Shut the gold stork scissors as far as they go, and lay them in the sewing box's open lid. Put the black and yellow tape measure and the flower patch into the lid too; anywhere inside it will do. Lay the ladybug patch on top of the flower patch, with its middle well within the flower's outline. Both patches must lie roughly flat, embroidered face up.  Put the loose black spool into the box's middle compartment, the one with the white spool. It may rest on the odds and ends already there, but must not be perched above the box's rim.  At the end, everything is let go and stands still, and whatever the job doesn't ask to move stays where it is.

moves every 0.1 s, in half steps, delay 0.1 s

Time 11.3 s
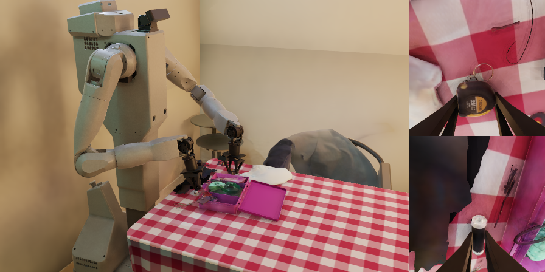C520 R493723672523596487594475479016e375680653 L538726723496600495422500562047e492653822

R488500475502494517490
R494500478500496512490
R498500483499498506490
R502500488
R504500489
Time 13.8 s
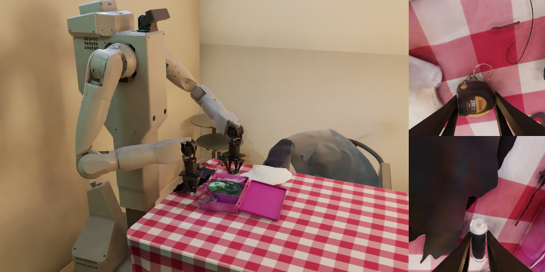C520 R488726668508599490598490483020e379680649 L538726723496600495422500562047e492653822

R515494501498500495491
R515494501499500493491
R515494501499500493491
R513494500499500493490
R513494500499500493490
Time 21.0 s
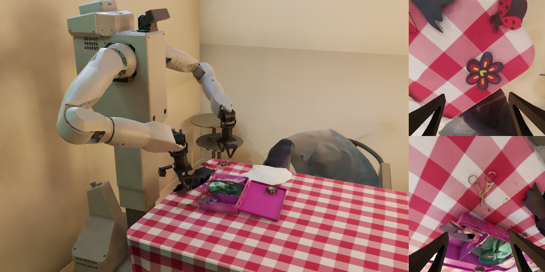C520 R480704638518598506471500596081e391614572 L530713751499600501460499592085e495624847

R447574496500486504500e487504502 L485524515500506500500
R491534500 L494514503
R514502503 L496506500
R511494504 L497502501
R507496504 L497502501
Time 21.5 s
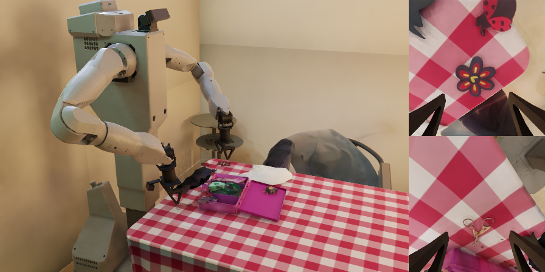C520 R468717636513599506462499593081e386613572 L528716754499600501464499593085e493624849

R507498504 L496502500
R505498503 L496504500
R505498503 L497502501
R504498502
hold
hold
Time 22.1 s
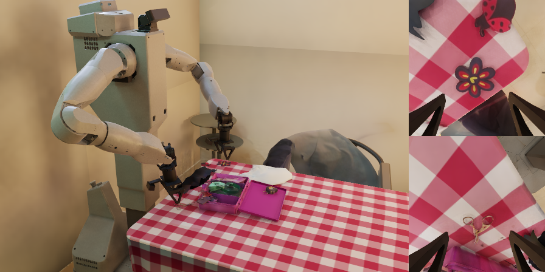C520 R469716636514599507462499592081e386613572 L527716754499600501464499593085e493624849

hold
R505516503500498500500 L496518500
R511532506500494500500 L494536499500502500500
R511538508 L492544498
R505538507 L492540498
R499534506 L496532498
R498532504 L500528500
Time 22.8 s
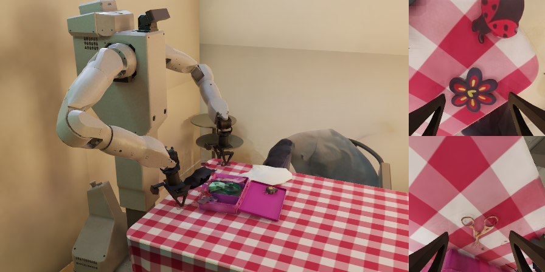C520 R473721637516599507459500591081e390617573 L526724754499600501464499593085e493627847

R494528503 L500524500
R495524504 L499520497
R494516503502500501460 L498514499500500500473
R492510502502500501460 L499514497498500499473
R491506500499500502464 L494510503500500500485e495508497
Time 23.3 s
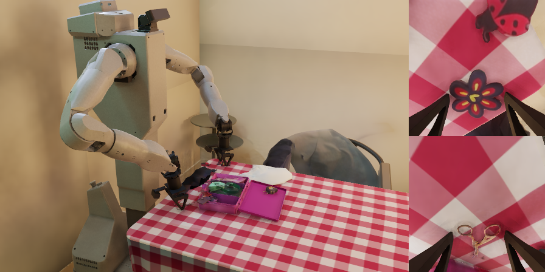C520 R474726638516598508459499591059e392619574 L527727753500600500465500594071e493628846

R492506498499500502484 L494508506502500501492
R491504500499500502492 L494510506502500501492
R491504500499500502492 L494508506502500501492
R493504501499500502492 L494508506
R496504500 L494508506
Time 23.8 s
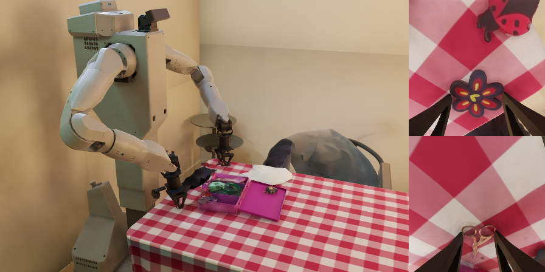C520 R474726638516598508459500591042e391619574 L527727753500600500465500594068e493629846

R496504500 L494508506
R496504500 L494508506
R496502500 L494508506
R496502500 L495508504
R496504500 L495508504
R497502501 L494508506
R497502501 L494508506
R497502501 L494508506
R498502499 L495508504
R497502501 L494508506
R497502501 L494508506
L494508506
R493476496502504501490 L496478498
R489450496501506503490 L499448493501498503490
R487410491499510502490 L515420456503496504490
R498380483497510496490 L536404417499494502490
R518368476498514495490 L555418378495494497490
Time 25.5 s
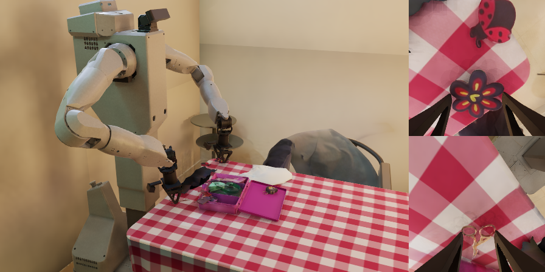C520 R468717639512599507464497593042e388615572 L526720752495600505463494593068e494628845

R522416476497510496490 L534452405494498499490
R529418477497510496490 L527470405496496503490
R566438463498520499490 L533482397502494505490
R603450453500530500490 L552480362499494502490e553550374
R638472434493532496490e579512497 L554476338496496503490e555546357
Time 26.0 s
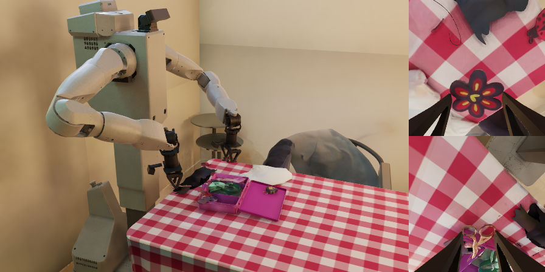C520 R473699633510599506478497598042e386607570 L535712730494600505459493591068e504635828

R631482451497526496490e589514500 L552482337498494504490e555536348
R632484454500528500490e594514503 L557486333498492504490e557524337
R649478444497530496490 L560484323500492504490e554514325
R651476444496530495490 L559482316500494504490e550504316
R636478451497528496490 L560480310500494504490e546494307
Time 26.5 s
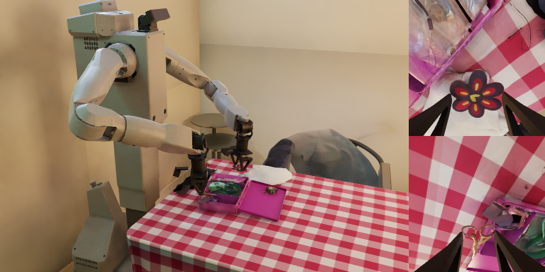C520 R501699618507600500504500600042e404612571 L545711702492600504456493589068e514642801

R630482457501528498490 L563482304500492504490e538486295
R634480455499528497490e601496519 L565484296500492504490e528478281
R637478449496528498490e606490523 L564490291500492504490e516470265
R642472445496530498490e610490528 L563498284500492504490e501462248
R640482451497530496490 L552520308500494504490e486466262
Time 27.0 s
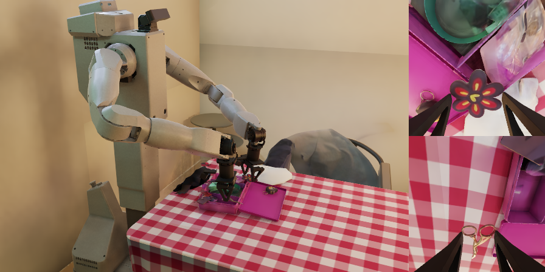C520 R527700606503600498528502596042e425615576 L555712676489599505452490587068e518642772

R630492457499530497490 L542540327498494504490e469472276
R594518474498524499490 L526548364e467480318
R565536485498518499490 L512554399e466488358
R534536500501510498490e538504523 L502540430e472492401
R517532502501508498490e523498512 L497522460e482494445
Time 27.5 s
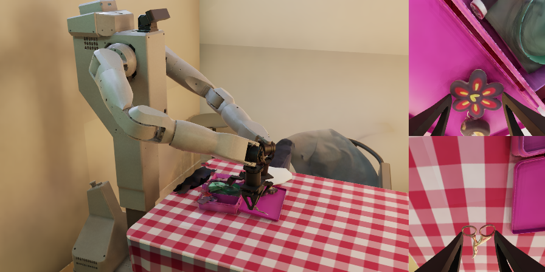C520 R549705597501600496547503588042e445618585 L560721656487599505450489586068e516640746

R514504496 L497502476496500500514
R523478496 L496500495499500502514
R521474495 L500498500499500502511
R519478499
R516480500
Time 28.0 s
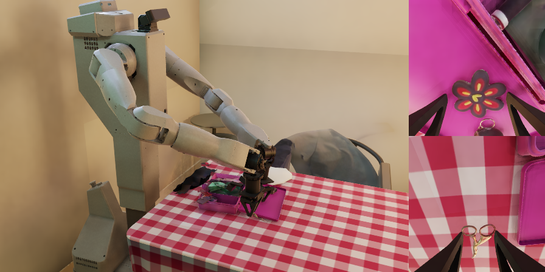C520 R548710597500600495549504587042e447618586 L560722651488599503450491586080e514639739

R516480500
R513482500
R507490499
hold
hold
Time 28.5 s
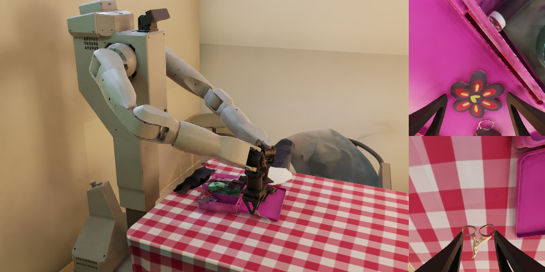C520 R550708596502600495550503587042e447618586 L560722651487599504450490586080e514639740

hold
L500472509499502497500
L497444519499506497500
R510504528 L479434559500510496500
R520510556 L463436589497512494500
R532516600 L442452619497514494500e531498674
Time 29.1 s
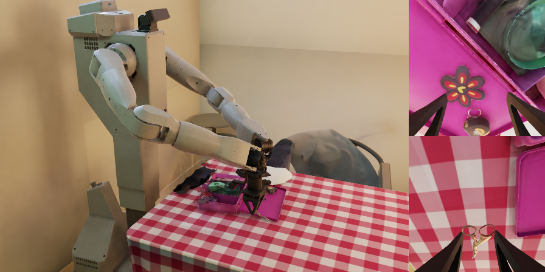C520 R551708597502600494551504586042e448618587 L556714657488599504454491588080e518639751

R540522631 L426468644497514494500e521498691
R537524625 L412484662498514495500e508496698
R531526606 L400488671497516496500e496492703
R520532568 L393490681497516496500e486486709
R512540541 L386492688497516496500e476480712
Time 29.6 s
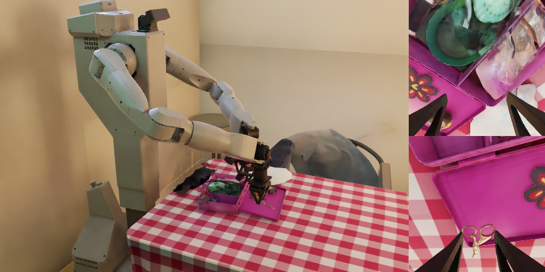C520 R560712624503600496549502587042e459623597 L545710678491600503461493592080e521639779

R504542514 L384494692498516495500e465474711
R498544504 L380494695498516495500e455468708
R496534500 L379494698497516494500e444462708
R497522501 L375494701496516495500e432456709
R498510504500498500514 L375494701496516495496e422448706
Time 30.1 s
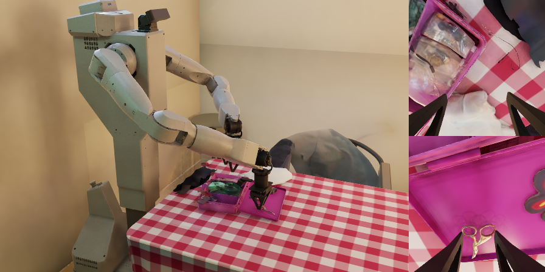C520 R561720626502600496550502586042e461627602 L530710703493600503469495595080e516636807

R499504502500498500514 L397494665497512496500e432454666
R499502502499500502511 L395494664497512496500e425448662
L418494626497510496500e439458624
R498474504 L419500627497512496500e434452621
R497444505 L421506628497514496500e428448616
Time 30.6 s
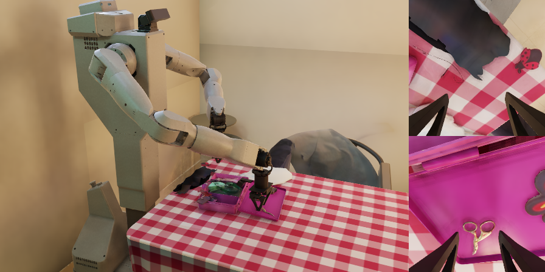C520 R561720626502600495550503586053e461626602 L514710729496600502476497597077e506629832

R500454504 L447506589499510497500e448462579
R489432474499500497506 L453514577499508497500e454468564
R465412456498500499506 L460522565497506496500
R433422427500502500515 L471528546
R421446402499504497513 L481532531500504500500
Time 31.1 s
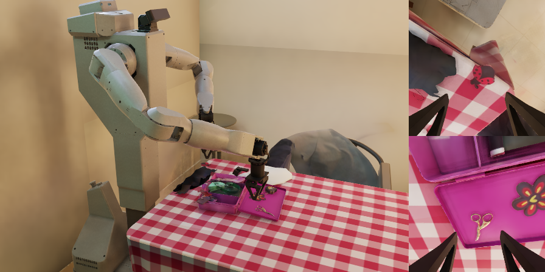C520 R555706626501600497548502588060e455621594 L501714749498600501483499598077e495621849

R408474393498504499518 L493518505
R396490393497502501512 L504506497
R407494408499500502514 L507498495
R419496424499500502509 L508498493
R444498444499502502508 L507498492
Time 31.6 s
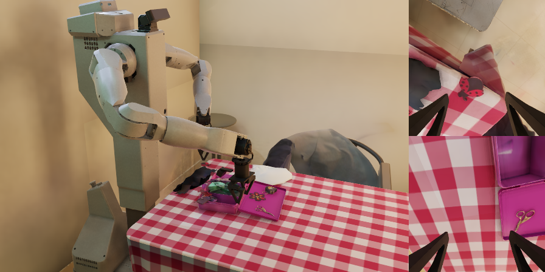C520 R537698604503600496550502586083e436613579 L498717753497600501485498599077e492620852

R460500465499500502505 L507498492
R482502488 L505498496
R491502500 L504498497
R496504500 L502498496
R496504500 Le496508500
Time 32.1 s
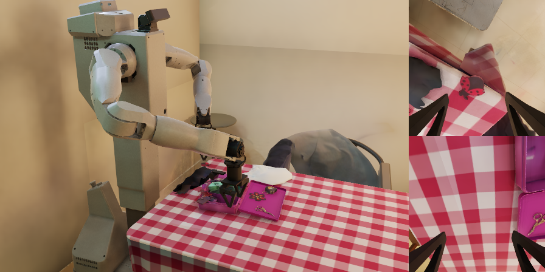C520 R531698598503600495551502586088e428611575 L498717752498600501485499599077e492620852

R496504500
R496504500 L495504502
R497504501 L488506505
hold
hold
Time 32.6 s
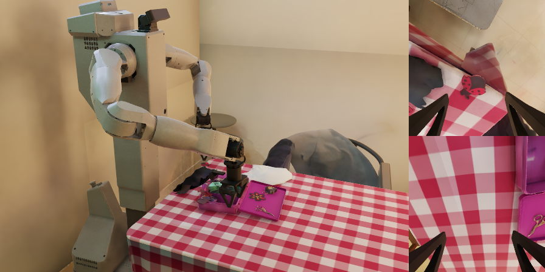C520 R530698598503600495551503586088e428611575 L499717752498600500485499599077e492621852

hold
hold
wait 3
L504500497500510500493
L506500497500520500493
L512506495501516498495
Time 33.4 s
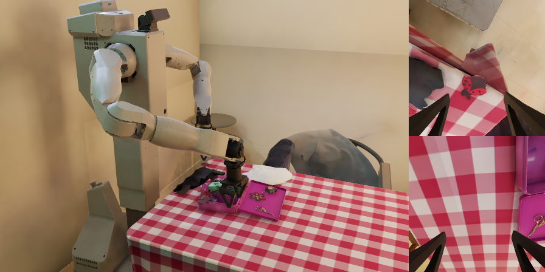C520 R530698598502600495550503586088e428611575 L499717751497600500489499599071e492621851

L514510496499508497500
L506520497
L503524499
L501524498
L498526499
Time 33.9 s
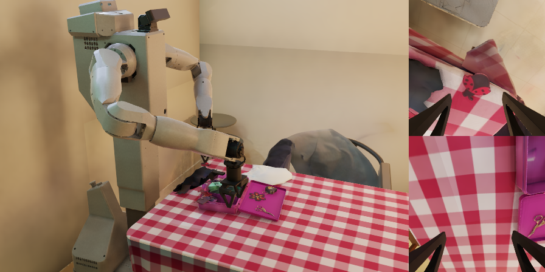C520 R530698598502600495550503586088e428611575 L501721751499600500495500600069e493623850

L497526501
L498526499
L498522499
L498520499e491516495
L498510499500500500467e492512498
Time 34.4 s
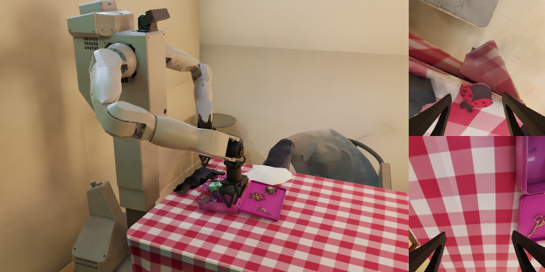C520 R530698598502600495550503586088e428611575 L501726751499600500495499600069e493625848

L492508502502500501467
L498504504503500499481
L501504503500500500493
L499504502500500500493
L500504504500500500493
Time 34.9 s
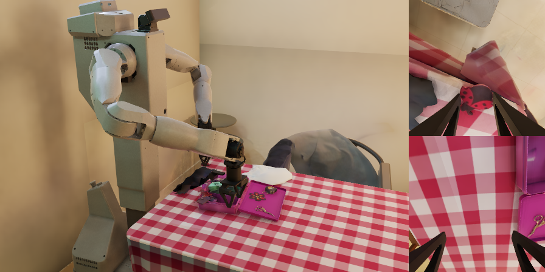C520 R530698598502600495550503586088e428611575 L501727750499600500495499600044e492627848

L501504503
L501504503
L501504503
L500504504
L500504504
L501504503
L499504502
L500504504
L501504503
L501504503
L499504502
L499504502
L499504502
L504474497
L507444492502498501490
L531420460
L551406423497496501490
L570426388497496501490
L571448377499496502490
L573474371499496502490
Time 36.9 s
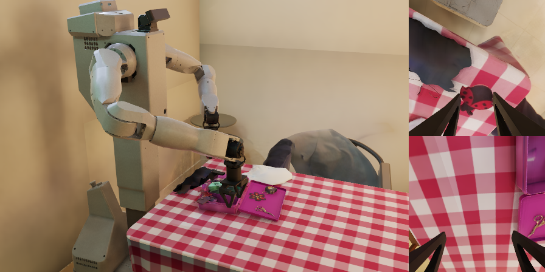C520 R530698598502600495550503586088e428611575 L510711738496600503492497600044e499628840

L569482369498496504490e551554385
L573488369498496504490e547548380
L573492367e548538374
L575492363500496504490e551526364
L574490360e550518359
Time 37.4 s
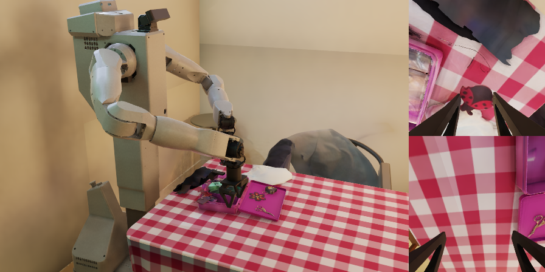C520 R530698598502600495550503586088e428611575 L526710712493600503488496599043e511637815

L577490358501496503490e545510354
L581488355e542502348
L581488351501496503490e537494340
L583486347500496504490e532488333
L585488344500496504490e523480324
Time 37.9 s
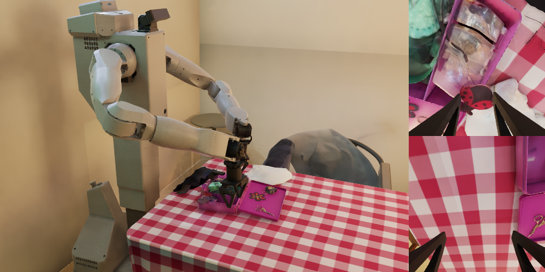C520 R530698598502600495550503586088e428611575 L542710686490599504485495599043e519640787

L586492342500494504490e514474312
L583500343500494504490e502472303
L582506342e488466291
L558528372e478478324
L537546402e471490357
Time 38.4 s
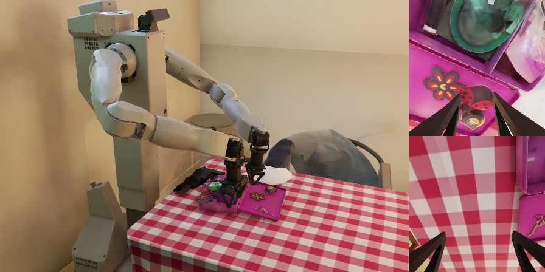C520 R530698598502600495550503586088e428611575 L557712663488599504482494598043e521637759

L515550435e470500400
L499546465e476506439
L491522488
L497506501
hold
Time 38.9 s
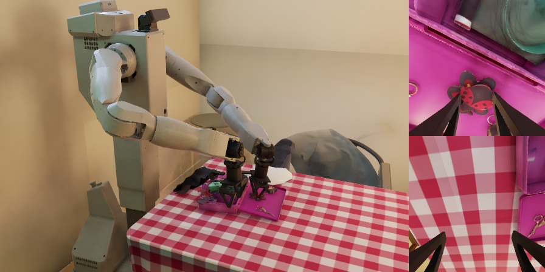C520 R530698598502600495550503586088e428611575 L559721652487599504482494598043e517637742

L504496502
L503496499
L503496499
L503496499
hold
L500498500500500500514
L500498500500500500514
L506468501500500500511
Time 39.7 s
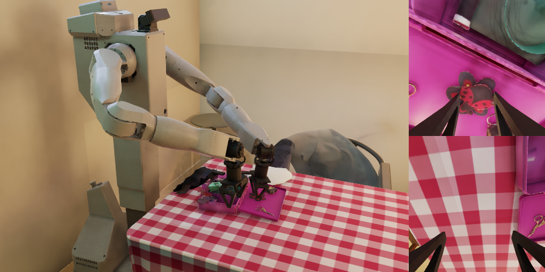C520 R530698598502600495550503586088e428611575 L559721653487599504482494598045e516637742

L511438501
L513406526500500500505
L513392548498498499505
L506424594498498499514
L499462627500498500512
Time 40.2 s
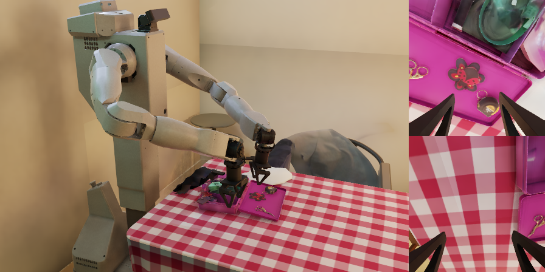C520 R530698598502600495550503586088e428611575 L560703657487599504483494598062e522633753

L491488650502498501516e522486660
L479496659502498501511e514482667
L479492648501498503512e509476655
L482488638499498502507e501474644
L487492611500498500507e500474614
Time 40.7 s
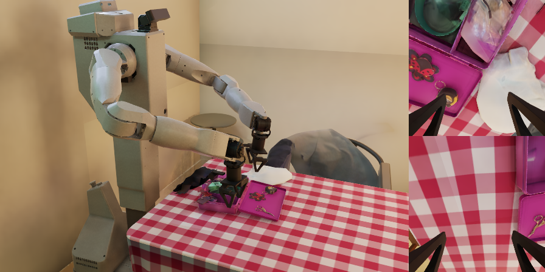C520 R530698598502600495550503586088e428611575 L558699684487599505483493598084e526630780

L492492582e499476581
L497496539
L496496503
L492496489
L493498492
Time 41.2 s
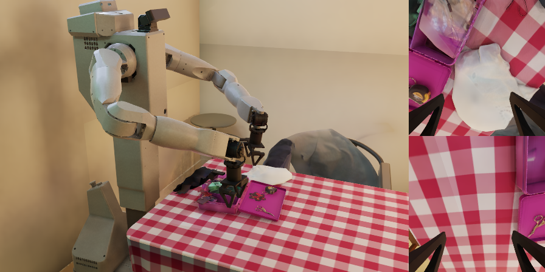C520 R530698598502600495550503586088e428611575 L558699698488599506482492598089e526626795

L495498493
L497498494
L497498494
L497500496
hold
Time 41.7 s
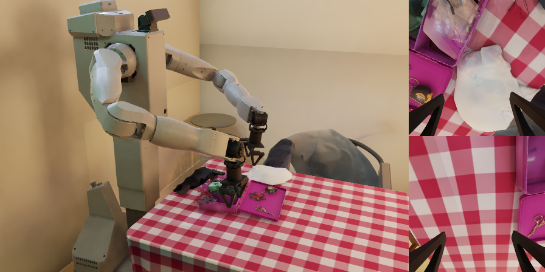C520 R530698598502600495550503586088e428611575 L557698697487599505482493598089e526626794

hold
hold
hold
hold
hold
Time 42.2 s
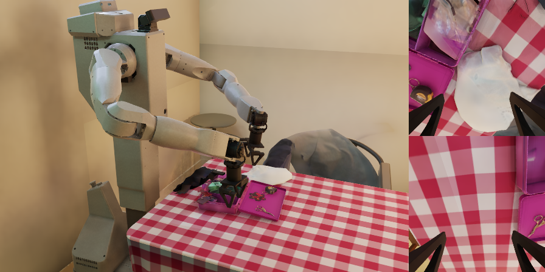C520 R530698598502600495550503586088e428611575 L557698697487599505482493598089e526626794

hold
hold
hold
hold
hold
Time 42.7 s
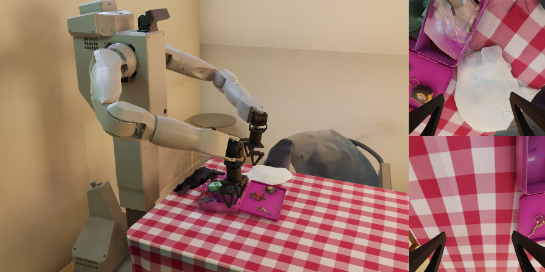C520 R530698598502600495550503586088e428611575 L557698697487599505482493598089e526626794

hold
hold
hold
hold
hold
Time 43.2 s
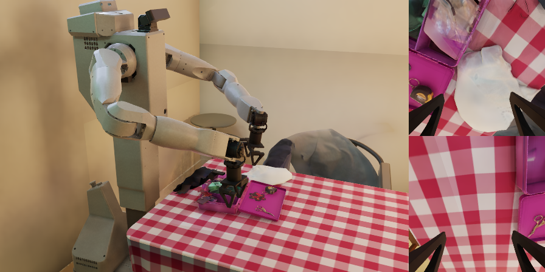C520 R530698598502600495550503586088e428611575 L557698697487599505482493598089e526626794

done
